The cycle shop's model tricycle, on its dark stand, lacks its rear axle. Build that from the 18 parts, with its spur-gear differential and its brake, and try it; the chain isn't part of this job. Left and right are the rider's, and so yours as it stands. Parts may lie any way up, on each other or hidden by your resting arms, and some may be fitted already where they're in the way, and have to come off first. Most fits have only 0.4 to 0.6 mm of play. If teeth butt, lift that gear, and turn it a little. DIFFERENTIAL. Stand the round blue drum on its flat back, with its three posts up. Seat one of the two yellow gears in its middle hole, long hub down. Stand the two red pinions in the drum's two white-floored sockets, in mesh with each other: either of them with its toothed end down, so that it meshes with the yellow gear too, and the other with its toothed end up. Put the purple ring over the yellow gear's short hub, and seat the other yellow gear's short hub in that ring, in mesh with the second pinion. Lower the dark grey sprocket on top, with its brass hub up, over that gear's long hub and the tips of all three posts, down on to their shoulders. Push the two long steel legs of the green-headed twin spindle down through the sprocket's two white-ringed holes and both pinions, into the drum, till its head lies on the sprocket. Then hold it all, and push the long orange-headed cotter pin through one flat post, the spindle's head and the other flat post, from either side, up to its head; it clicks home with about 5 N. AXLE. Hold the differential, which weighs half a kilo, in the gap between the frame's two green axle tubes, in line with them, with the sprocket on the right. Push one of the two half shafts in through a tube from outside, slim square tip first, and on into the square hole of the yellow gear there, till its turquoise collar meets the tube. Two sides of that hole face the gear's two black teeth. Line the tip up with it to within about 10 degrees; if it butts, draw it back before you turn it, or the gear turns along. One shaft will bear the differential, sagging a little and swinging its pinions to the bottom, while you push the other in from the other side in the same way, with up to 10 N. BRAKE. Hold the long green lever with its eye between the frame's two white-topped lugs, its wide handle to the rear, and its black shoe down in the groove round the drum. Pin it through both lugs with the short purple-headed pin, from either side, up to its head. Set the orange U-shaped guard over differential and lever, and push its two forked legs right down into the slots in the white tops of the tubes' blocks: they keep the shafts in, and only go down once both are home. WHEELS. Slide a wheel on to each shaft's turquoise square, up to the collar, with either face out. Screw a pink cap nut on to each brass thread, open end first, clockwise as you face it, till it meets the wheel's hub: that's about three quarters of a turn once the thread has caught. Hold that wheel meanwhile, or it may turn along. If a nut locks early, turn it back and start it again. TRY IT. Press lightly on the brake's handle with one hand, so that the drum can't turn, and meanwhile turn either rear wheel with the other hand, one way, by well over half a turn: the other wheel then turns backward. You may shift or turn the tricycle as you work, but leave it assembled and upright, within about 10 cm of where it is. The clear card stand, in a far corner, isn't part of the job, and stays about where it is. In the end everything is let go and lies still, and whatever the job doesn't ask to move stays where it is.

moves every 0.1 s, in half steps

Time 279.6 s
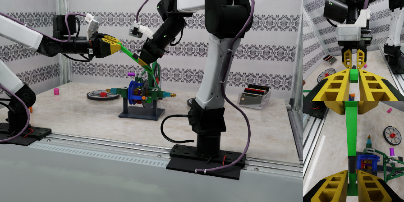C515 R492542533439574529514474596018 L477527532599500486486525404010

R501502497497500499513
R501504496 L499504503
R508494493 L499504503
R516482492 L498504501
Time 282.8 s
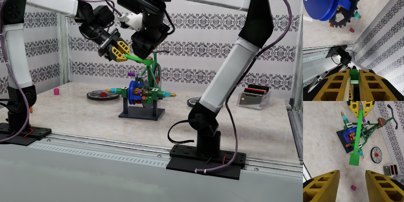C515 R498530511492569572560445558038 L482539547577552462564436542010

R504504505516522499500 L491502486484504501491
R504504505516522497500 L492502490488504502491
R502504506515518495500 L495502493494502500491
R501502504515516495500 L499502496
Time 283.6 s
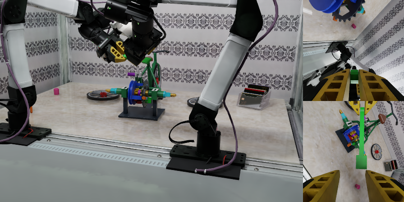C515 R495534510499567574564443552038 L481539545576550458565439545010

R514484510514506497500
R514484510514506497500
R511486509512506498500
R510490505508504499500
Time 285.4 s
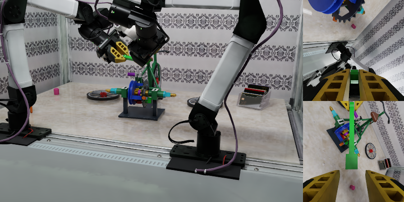C515 R499535514504562578564438546038 L481539545576550458565439545010

R485512529501494508500
R481512526498494507500
R483510523498496507500
R484508520498496507500
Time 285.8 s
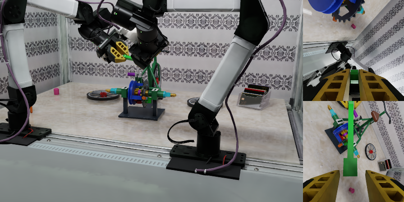C515 R500537517505562579563437546039 L481539545576550458565439545010

R486510520498496507500
R488510519498498507500
R488506515499498509500
R485500512499496509500
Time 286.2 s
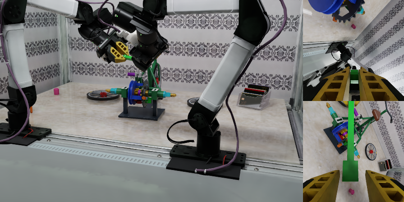C515 R500539519505562578563437546039 L481539545576550458565439545010

R484498510499496509500
R486496509499498509500
R486498507499498509500
R487498506498498507500
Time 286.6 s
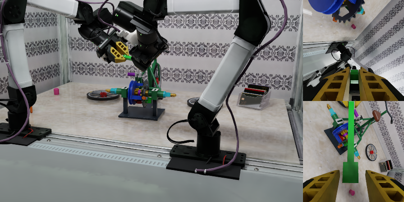C515 R500539519504562578563438546039 L481539545576550458565439545010

R487498506498498507500
R491498505
R492498503
R496498501
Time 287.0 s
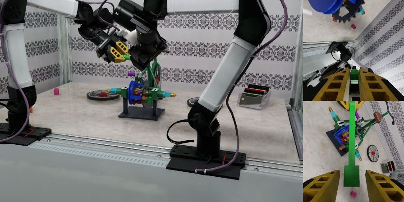C515 R498539520502563578565440547039 L481539545576550458565439545010

hold
R498498501500500500461
R497498499500500500461
R497498499502500499479
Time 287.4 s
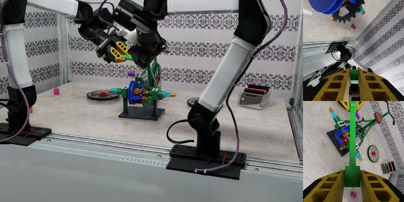C515 R498539520502563578565440547021 L481539545576550458565439545010

R497498499502500499479
R497498499502498499479
hold
L500498500500500500516
L500498500500500500516
L496500495500502500513
L492504490499504503500
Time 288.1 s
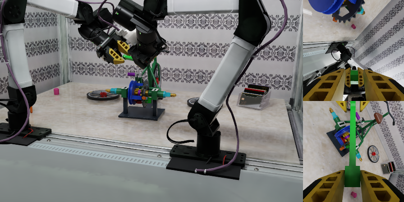C515 R498539520501563578565440547021 L481539545576550458565439545024

L479490505504506499500
L462476519509506497500
L453472535530510483500
L455470541550516472500
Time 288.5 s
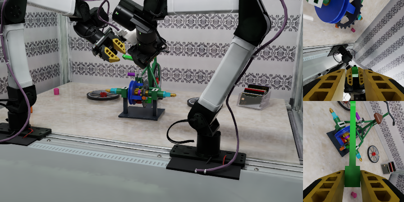C515 R498539520501563578565440547021 L475538551577552463563434540024

R502500499501504502490 L459482533569526461500
R502498499500506506490 L461490528582530455500
R493504511498520518490 L465504527589534452500
R486510522497534528490 L470504536598534447500
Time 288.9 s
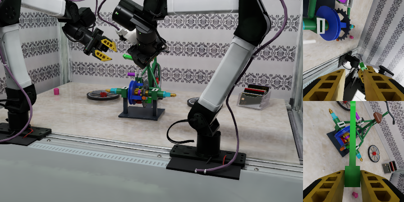C515 R498539520502563578568442545021 L468539556583549474552415507024

R469520538494552542490 L482502544606534444500
R454522552492566556490 L487500549609534441500
R443520562492580568490 L500498549613534440500
R439522563490586575490 L507498551614534439500
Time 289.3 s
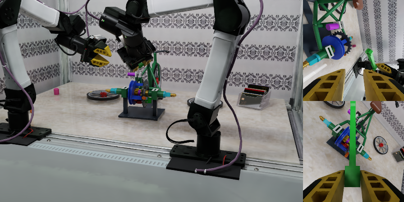C515 R491544527512566574588459523021 L464543563591539483530413462024

R437526564490584575490 L517502549615534441500
R443530560489584573490 L523506549615534441500
R451532555488570563490 L533514546608532446500
R458532550489560553490 L535522541602530448500
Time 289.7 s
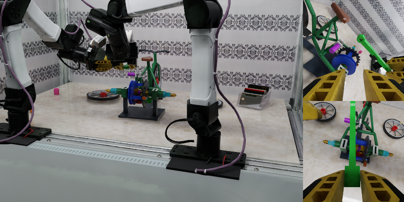C515 R480547538514572568599491488021 L467549569596523486504436424024

R485542541488540534490 L536516536599528449500
R504552537489528518490 L535514532597528450500
R512544521491516510490 L533514527590526454500
R506536513491510505490 L529518522585524458500
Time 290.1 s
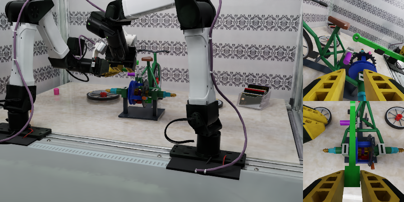C515 R480550543515574565597502475021 L471556576598509483486468406024

R501532504490504501490 L522518516570520465500
R501530502490504501490 L521516512560518471500
R504530501489504499490 L517498507545512478500
R504530501491504499490 L514488504533510484500
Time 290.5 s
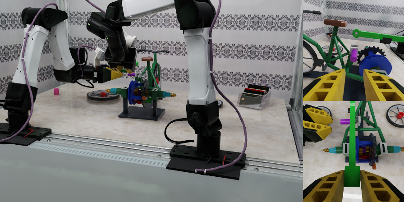C515 R479552543515575564597503475021 L473560579598503478479493403024

R504526501490504497490 L510488499520508491500
R504518499493502498490 L510496499509506495500
R504508499 L510502499503504497500
R505500496 L509506501
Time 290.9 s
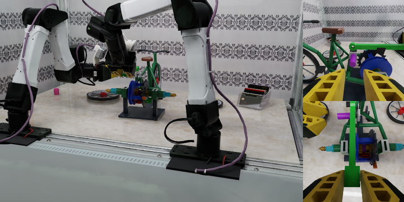C515 R479555543516577562596502473021 L474558578597501477477500403024

R505498496 L509508501
R503496497 L507506502
R503498497
R504496499
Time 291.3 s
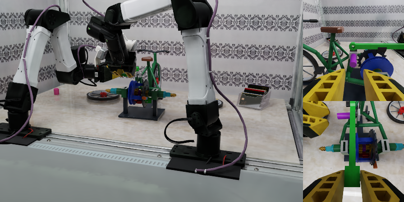C515 R479555543516577562596502473021 L475558578597500476476500403024

R502496499
R502496499
R502496499
R502496499
R502496499
R502496499
R500496500
R500496500
R500496500
hold
R500496500
hold
R500496500
R500496500
hold
L510500499
L521502499502500499500
L528504497
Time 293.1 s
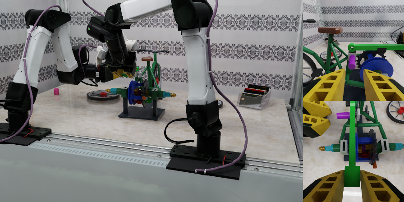C515 R480555543516577562596502473021 L476558577596500474474501404024

L530506500
L528508503
L525508506500494500500
L523508507
